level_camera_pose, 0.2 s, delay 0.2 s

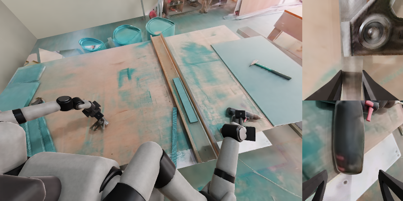R 432 667 190, 50 82 27, 85 -41 -33, 72. L -439 696 345, 1 100 -1, -64 0 -77, 26. Camera 733, -7 84 53, 100 9 0
R608667298550582527585459467072 L390674336501600499436500423026

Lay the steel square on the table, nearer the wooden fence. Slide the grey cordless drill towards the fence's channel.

R609664299541585532589470466074 L396672335500600499434499425012
